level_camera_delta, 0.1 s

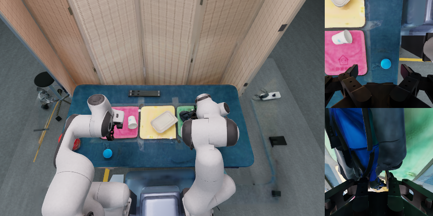R 219 1182 612, -53 83 15, 15 26 -95, 26. L -273 942 422, 0 100 0, 1 0 -100, 85. Camera 1251, 1 85 53, 100 -1 0

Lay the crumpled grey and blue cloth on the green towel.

R500502499500500499540
